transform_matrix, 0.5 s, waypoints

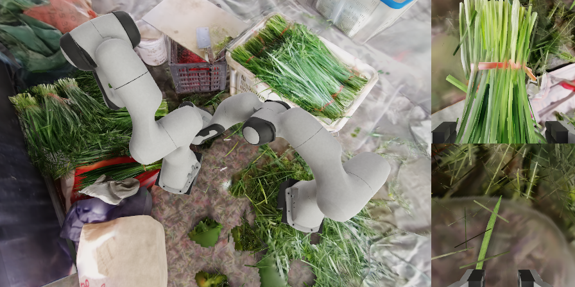R 232 365 35, 0 7 -100, 99 17 1, 27. L 277 672 119, -7 -3 -100, -90 -43 8, 78. Camera -208 81 1160, 34 9 -94, 28 -96 1
right matrix: -0.168 0.986 -0.004 0.232 0.983 0.168 0.072 0.365 0.072 0.008 -0.997 0.035; gripper: 0.027
left matrix: 0.435 -0.898 -0.070 0.277 -0.900 -0.434 -0.033 0.672 -0.001 0.078 -0.997 0.119; gripper: 0.078

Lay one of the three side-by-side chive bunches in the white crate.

right matrix: -0.263 0.964 -0.032 0.209 0.957 0.265 0.117 0.357 0.121 0.000 -0.993 0.014; gripper: 0.028
left matrix: 0.437 -0.897 -0.065 0.276 -0.899 -0.436 -0.028 0.672 -0.003 0.071 -0.997 0.076
